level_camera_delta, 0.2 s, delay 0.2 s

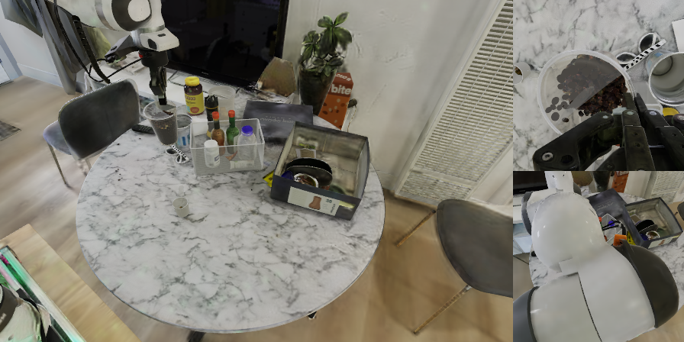R -280 471 787, 0 100 -7, -7 7 99, 4. Camera 735, 2 70 71, 100 -3 0

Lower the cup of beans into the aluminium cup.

R493485557497458496497
